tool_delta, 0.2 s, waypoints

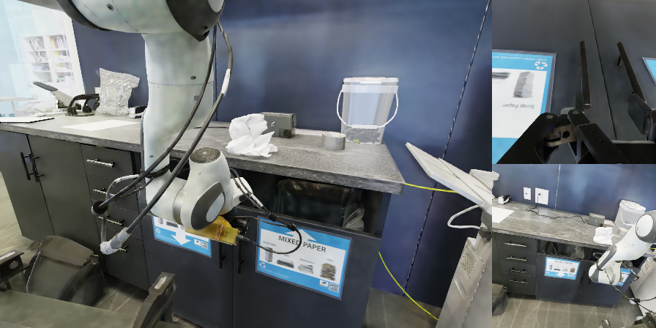R -41 459 660, 14 90 42, -94 -2 34, 50. Camera 226, 1 32 95, 100 -2 0

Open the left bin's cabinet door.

R494559535499505493499
